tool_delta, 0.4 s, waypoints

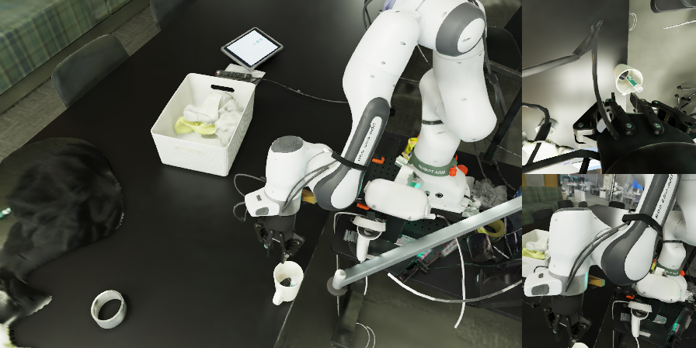R 43 950 557, -4 97 -25, 86 -9 -50, 40. Camera 1126, 0 75 67, 100 0 0

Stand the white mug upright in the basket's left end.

R521494583501500499490
